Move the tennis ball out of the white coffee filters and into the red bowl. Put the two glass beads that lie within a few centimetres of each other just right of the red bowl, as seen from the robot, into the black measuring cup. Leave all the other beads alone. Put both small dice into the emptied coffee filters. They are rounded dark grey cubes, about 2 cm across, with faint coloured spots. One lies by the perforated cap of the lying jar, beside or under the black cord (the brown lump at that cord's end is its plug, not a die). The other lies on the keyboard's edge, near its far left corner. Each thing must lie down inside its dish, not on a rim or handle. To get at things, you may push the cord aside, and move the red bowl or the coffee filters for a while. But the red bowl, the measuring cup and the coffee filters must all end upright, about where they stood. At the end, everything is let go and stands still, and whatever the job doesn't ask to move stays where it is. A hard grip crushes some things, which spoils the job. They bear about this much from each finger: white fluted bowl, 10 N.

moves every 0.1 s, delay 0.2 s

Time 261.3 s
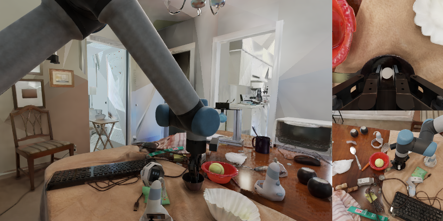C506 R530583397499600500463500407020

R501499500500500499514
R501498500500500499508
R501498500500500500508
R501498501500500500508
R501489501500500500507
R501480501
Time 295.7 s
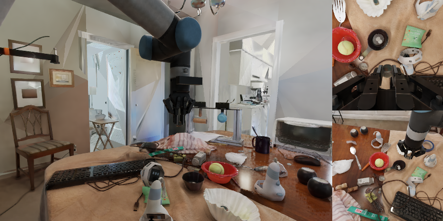C506 R515526402500600500409500459017

R528462459
R522471469
R515480480
R509487489
R505493495
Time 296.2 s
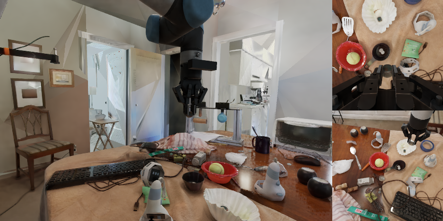C506 R523516390500600500409500459017

R503495498
R502497500
R501498501
hold
hold
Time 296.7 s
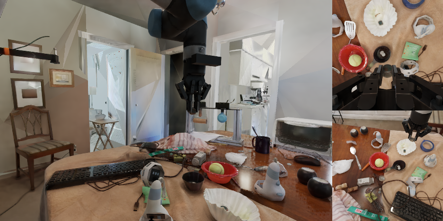C506 R525514388500600500409500459017

hold
R499502501
R499502501
R499502501
R499502501
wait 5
R506510496
R521536488
R539572473
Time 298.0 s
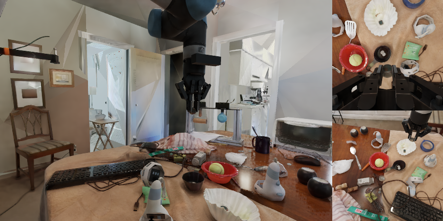C506 R525514388500600500409500459017

R556611455
R548598459
R550620445
R535590456
R534608444
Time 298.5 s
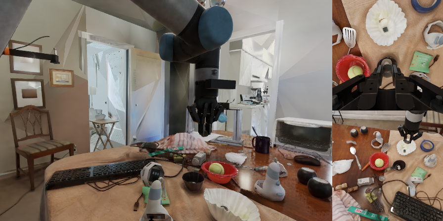C506 R536535381500600500409500459017

R528617436
R521595447
R515592446
R509572456
R505551468
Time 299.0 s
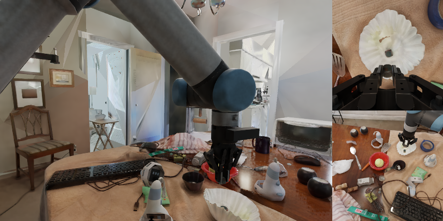C506 R545567365500600500409500459017

R503532478
R502517487
R501508493
R501504495
R501502497
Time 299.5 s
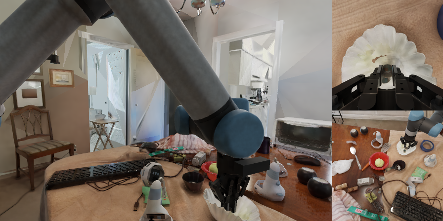C506 R547582357500600500409500459017

R501501498
hold
hold
R501499500500500500532
R500499500500500500532
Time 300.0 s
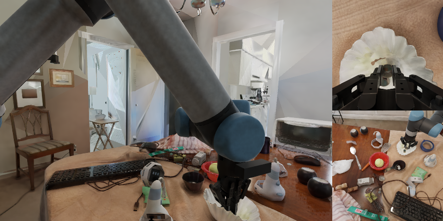C506 R547582356500600500409500459017

R500499500500500500532
R500498500500500500532
R500490500500500500527
R500482500500500500512
R501468501
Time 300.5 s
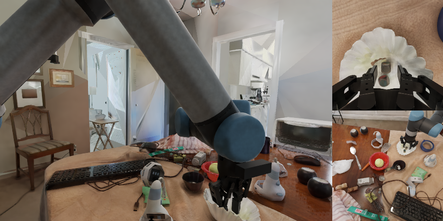C506 R547582356500600500409500459043

R501456501
R499443501
R496433501
R484430501
R473429502
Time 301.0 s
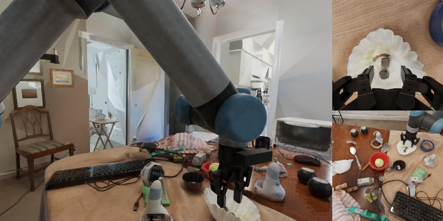C506 R547573356500600500409499459049

R465434503
R460439504
R460447504
R462453504
R472466503
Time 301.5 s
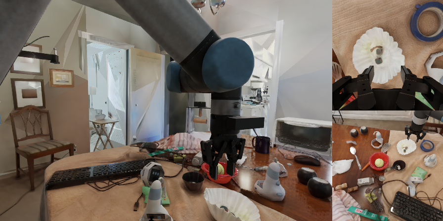C506 R541555356500600500409500459049

R481478503
R489487502
R493493502
R496496502
R497497502
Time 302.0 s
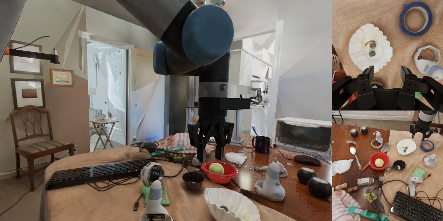C506 R532545356500600500409500459049

R498498502
R499499501
hold
hold
hold
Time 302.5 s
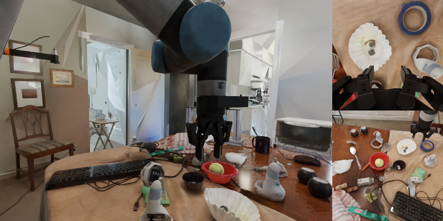C506 R531543356500600500409500459049

hold
hold
hold
hold
hold
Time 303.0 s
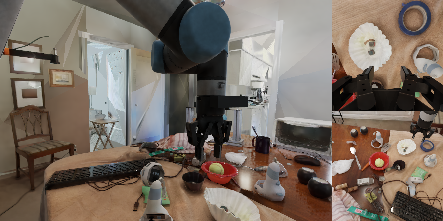C506 R531543357500600500409500459049

hold
hold
hold
hold
hold
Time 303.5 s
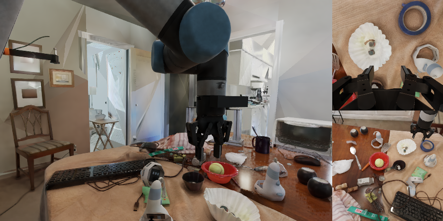C506 R531543357500600500409500459049

hold
hold
hold
hold
hold
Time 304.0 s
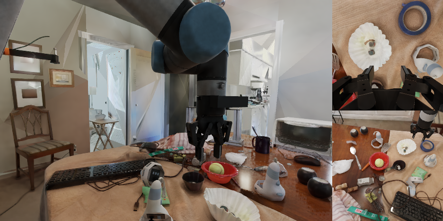C506 R531543357500600500409500459049

done
